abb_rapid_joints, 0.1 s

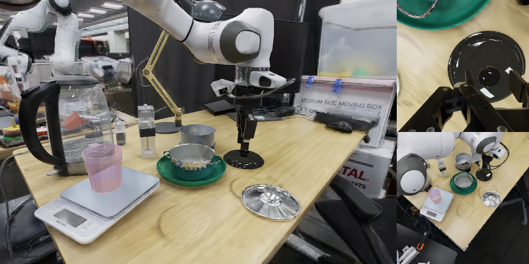R joints -11 65 -20 -54 21 115 31, 726 -284 58, -1 2 -100, 88 48 0, 49. Camera 142 -441 290, 84 44 -32, 47 -88 3
MoveAbsJ [-10.7,65.2,-20.0,-54.1,20.9,115.2,31.5], vmax, fine, tool0;
g_MoveTo 49.3;

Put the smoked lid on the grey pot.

MoveAbsJ [-11.0,67.4,-19.9,-52.5,20.9,117.0,31.7], vmax, fine, tool0;
g_MoveTo 49.1;
